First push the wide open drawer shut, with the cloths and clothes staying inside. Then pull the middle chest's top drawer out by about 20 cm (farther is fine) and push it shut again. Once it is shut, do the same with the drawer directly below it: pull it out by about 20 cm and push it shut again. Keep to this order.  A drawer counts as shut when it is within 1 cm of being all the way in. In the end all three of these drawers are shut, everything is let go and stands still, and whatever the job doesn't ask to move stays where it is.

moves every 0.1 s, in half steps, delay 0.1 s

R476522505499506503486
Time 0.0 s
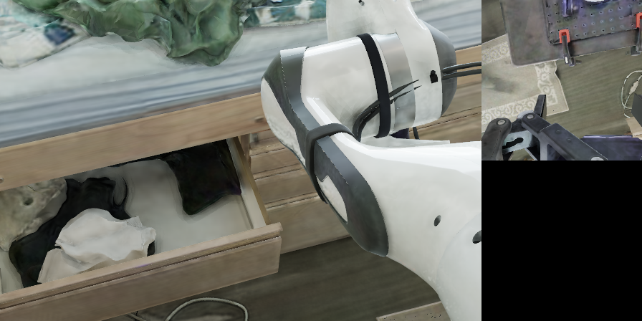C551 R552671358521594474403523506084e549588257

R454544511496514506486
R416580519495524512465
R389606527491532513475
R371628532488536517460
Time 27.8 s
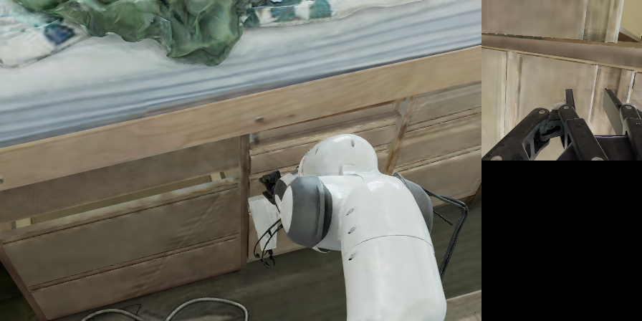C551 R519811480462553576476415547033e545683370

R493520517
R494520514
R495518509
R500514504
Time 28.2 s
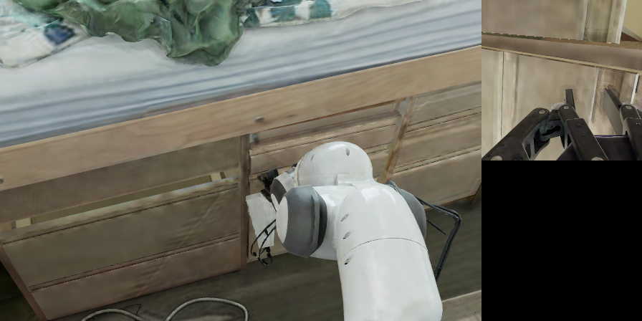C551 R517813482463553576476415547033e544687369

R501510502
R503508501
R502506499
R502506499
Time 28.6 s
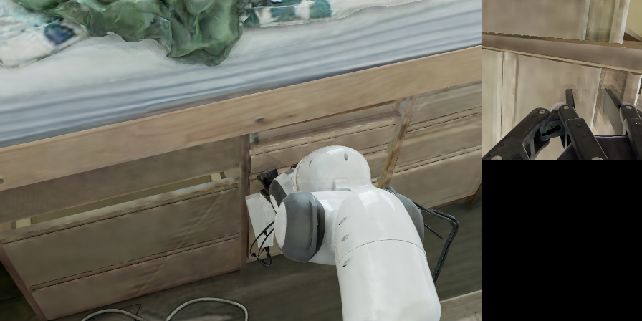C551 R518813482463552577476415546033e543688368

R499506498
R499504498
R497504499
hold
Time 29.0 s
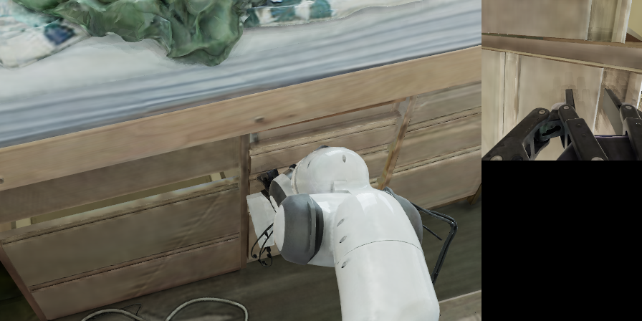C551 R518814482462553576476415548033e543689368

hold
hold
hold
hold
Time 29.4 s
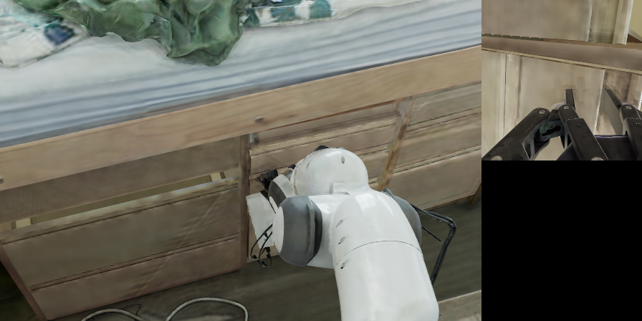C551 R517814482462553575476415548033e542690368

R501502497
R502506495
R503510492
R505512491
R505518487
R506522481
R512526461
R519530438497498499500
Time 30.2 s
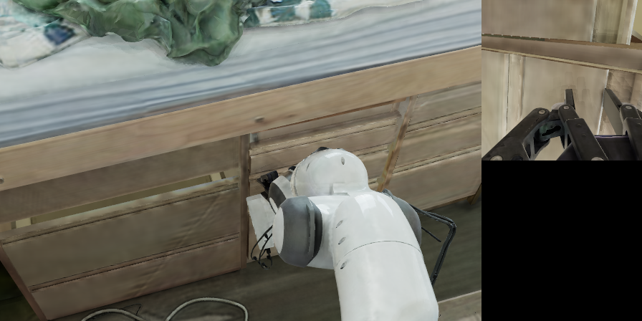C551 R518815482462553575476415548033e543689368

R529534404494498496500
R537538371487498491500
R548540334479496488500
R557540306473496486500
